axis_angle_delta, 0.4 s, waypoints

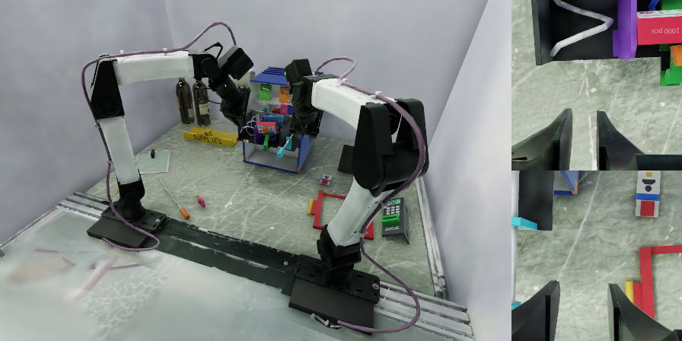R 305 -144 233, 75 2 -66, 0 -100 -4, 27. L 322 76 235, 66 -10 -74, -8 -99 6, 13. Camera -447 -266 627, 77 29 -58, 35 -94 0

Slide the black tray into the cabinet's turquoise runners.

right position: -0.9 -1.2 -0.9; rotation: 0.02 0.83 0.56 2.7; gripper: 2.6
left position: -1.1 -4.3 -1.8; rotation: -0.42 -0.91 0.07 22.3; gripper: 0.0
